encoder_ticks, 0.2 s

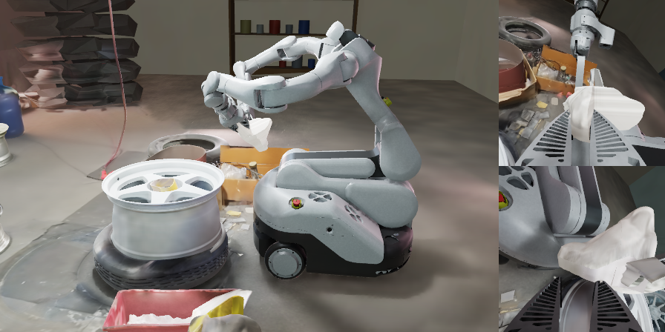R joints 50 -59 -129 -71 -28 79 -3, 385 -165 497, -22 71 -66, 25 70 67, 58. L joints -22 57 76 -108 -67 47 -52, 403 -40 574, -22 -77 -60, -92 -4 39, 30. Camera 109 1775 1073, 14 -93 -34, -99 -15 0
2614,1380,579,1237,1729,2951,2017,58,1796,2691,2909,815,1286,2578,1459,30

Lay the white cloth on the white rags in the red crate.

2689,1418,477,1252,1663,2951,1888,64,1796,2691,2909,815,1286,2578,1459,21
